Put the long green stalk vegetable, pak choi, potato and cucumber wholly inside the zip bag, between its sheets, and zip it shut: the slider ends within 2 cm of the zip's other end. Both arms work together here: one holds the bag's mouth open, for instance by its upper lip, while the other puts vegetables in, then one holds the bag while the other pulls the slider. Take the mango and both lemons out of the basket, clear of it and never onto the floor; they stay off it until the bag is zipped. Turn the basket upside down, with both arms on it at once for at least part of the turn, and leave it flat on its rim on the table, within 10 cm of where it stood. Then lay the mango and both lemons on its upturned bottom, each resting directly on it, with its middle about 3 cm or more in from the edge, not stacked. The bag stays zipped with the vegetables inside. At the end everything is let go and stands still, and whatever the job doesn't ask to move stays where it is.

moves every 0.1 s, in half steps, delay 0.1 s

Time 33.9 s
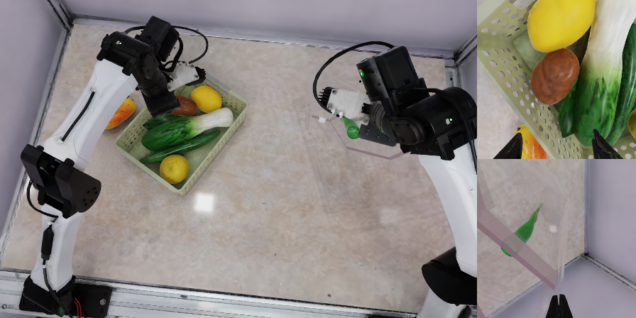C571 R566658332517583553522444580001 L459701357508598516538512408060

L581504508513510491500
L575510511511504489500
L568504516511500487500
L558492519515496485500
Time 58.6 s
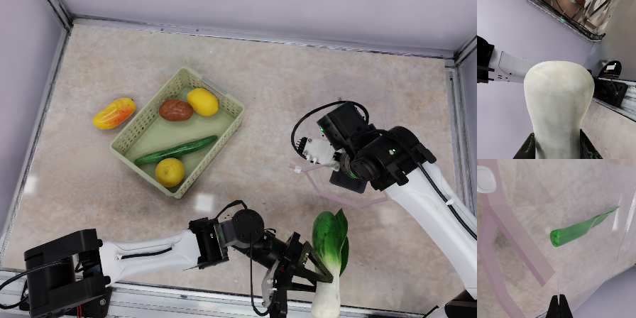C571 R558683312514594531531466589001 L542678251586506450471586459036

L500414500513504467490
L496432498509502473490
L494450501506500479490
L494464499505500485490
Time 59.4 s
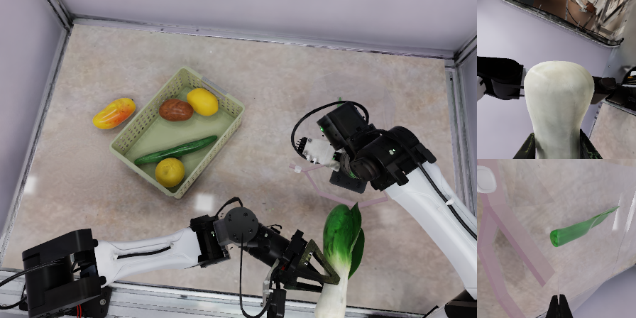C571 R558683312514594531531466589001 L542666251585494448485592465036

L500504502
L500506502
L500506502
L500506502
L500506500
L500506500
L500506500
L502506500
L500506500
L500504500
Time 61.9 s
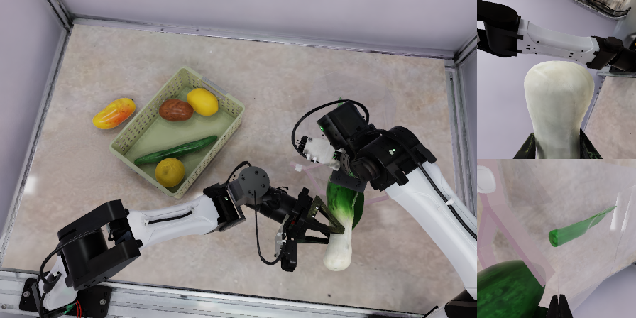C571 R558683313515593533531464588001 L550676274588496453485592464036

R497504492 L551572575501482508490
R499504492 L553570571503478510490
R499504494 L557566567503476510490
R501502494 L558566565503474510490
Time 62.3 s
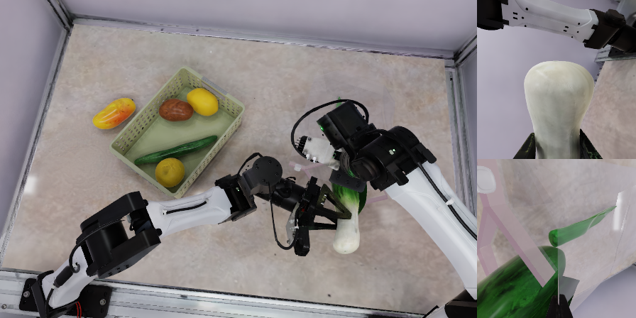C571 R558683313514594533531465588001 L556684282591500458484592464036

R504502496 L558570565503472510490
R504502496 L558576565503470512490
L556580563503470514490
R502490500504502498500 L541570546501478512490
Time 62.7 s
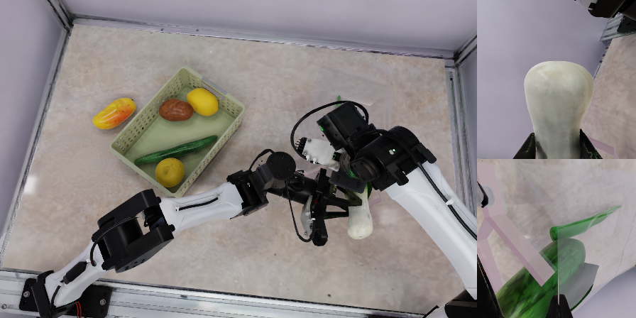C571 R558683312513594531531466589001 L564689290595503469486592465036

R502480502508502497500 L525562528499486510490
R504470502512502495500 L511554513497492508515
R502460504514502495500 L509546505497496506515
R502452504518500494500 L508546503497498506540
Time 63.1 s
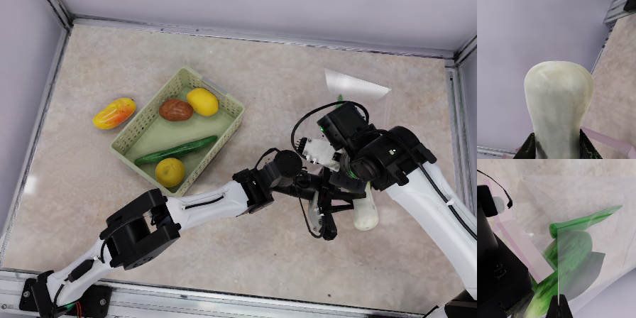C571 R558683312514594531532466589001 L567692294597505475486593465042

R505448506518500494500 L508546501497498506527
R507460505516500494500 L478544502497498506517
R507466505514502495500 L450542503497498506500
R506472503512502497500 L424538503497500506500
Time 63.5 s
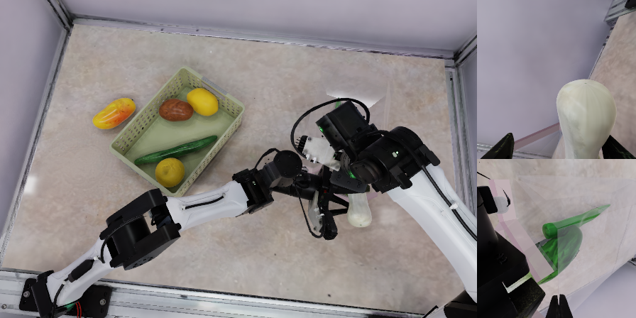C571 R557679312515593535531462587001 L566694294597506477486593465075

R504474504512502497500 L412508508
R504476502510500497500 L413464514501498494500
R504476502510500497500 L413446512501498494500
R504478502508500497500 L415442512500496496500
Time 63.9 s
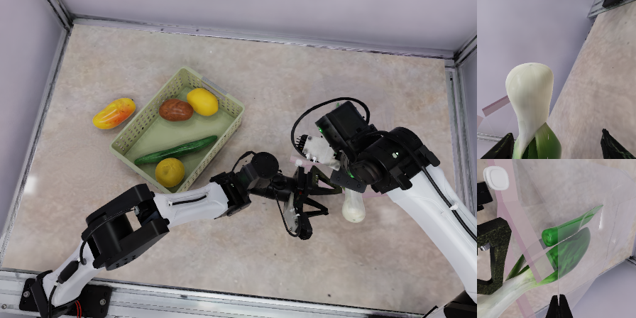C571 R557678313515592536531461587001 L553699295597512479481590461075

R512484501506500497500 L419444516496492500500
R515474515508498497500 L421446518492490505500
R519462530512496497500 L423454515489490509500
R523454546516494496500 L423470515482486518500
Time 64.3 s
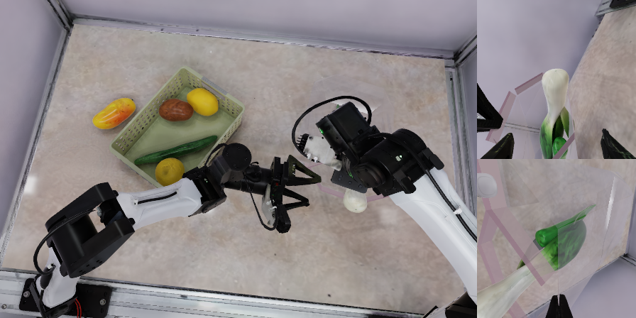C571 R558675313517590539530457585001 L540689299598511484483590460075

R523454556516494494500 L422484520474482525500
R526462558513494493500 L422504528467476531500
R522468560511492491500 L425516533463470536500
R518478563509492489500 L429532535460466540495
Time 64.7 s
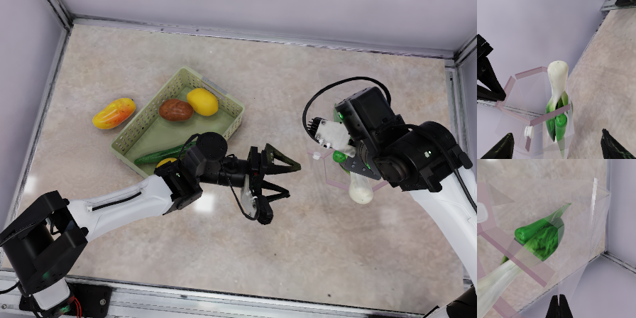C571 R562664319516586549529448581001 L528680302598517492481586453075

R518486565507492489500 L433546535458464542495
R518486565509492489500 L437554534458464542494
R518482565509492489500 L441560534456462542500
R511494551505492491500 L441560536456462542495
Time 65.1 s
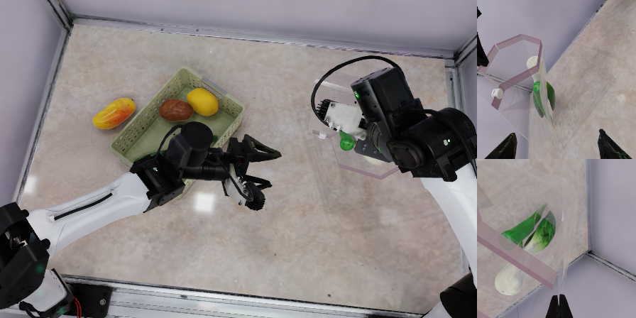C571 R565658326517581556525442577001 L519680308595532504478576439069

R502506538501494494500 L443552536458462542500
R498522524497496494500 L445536537461462538495
R496526520496496496500 L448524539463462536500
R494526521 L445522535465462535495
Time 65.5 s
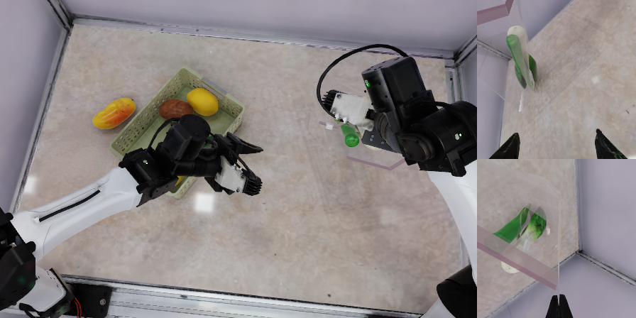C571 R567654329518579558522439576001 L510687313585551513476559423064

R494526521 L445526535463460536500
R492526519 L443530534463460538495
R494520517 L443534534461460538500
R495512513 L441540534461460538500
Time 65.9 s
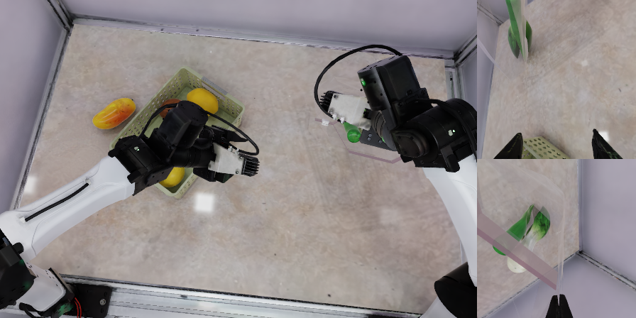C571 R567657331519580557520440577001 L503686319574565520483546413059

R496506504 L441552534460460540500
R496504500 L439562530458460542495
R496504498 L440562528458460542495
R496500496 L438558526458460540494
